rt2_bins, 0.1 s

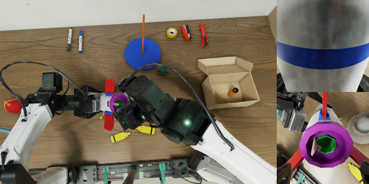R 203 6 288, 31 55 -78, 55 -77 -33, 77. L 273 120 147, 17 -76 -62, -94 7 -34, 69. Camera 54 -25 835, 34 -2 -94, -7 -100 0

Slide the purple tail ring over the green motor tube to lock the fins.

0 128 128 128 128 128 128 55 128 128 128 128 128 128 181
